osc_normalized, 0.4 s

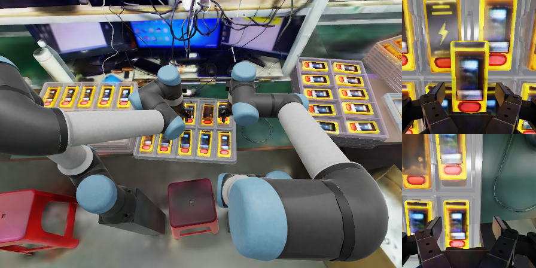R 315 -187 142, 0 0 -100, -9 -100 0, 68. L 359 58 92, 0 0 -100, -9 -100 0, 68. Camera -171 -40 925, 48 -1 -88, -3 -100 0

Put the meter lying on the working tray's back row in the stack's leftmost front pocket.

[0.000, 0.000, 0.000, 0.000, 0.000, 0.000, -0.60, 0.000, -0.004, -0.081, 0.000, 0.000, 0.000, -0.60]
